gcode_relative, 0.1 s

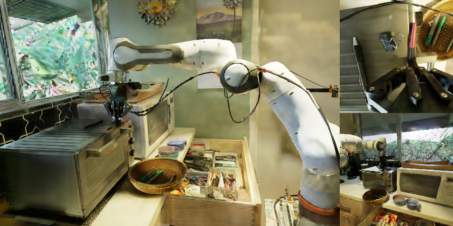R 744 -21 499, 7 10 -99, -100 -1 -7, 7. Camera 190 756 741, 36 -90 -22, -93 -36 -5

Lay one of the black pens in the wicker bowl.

G91 G1 X-13.3 Y-3.4 Z17.6 A0.0 B0.1 C-0.4 S0.0
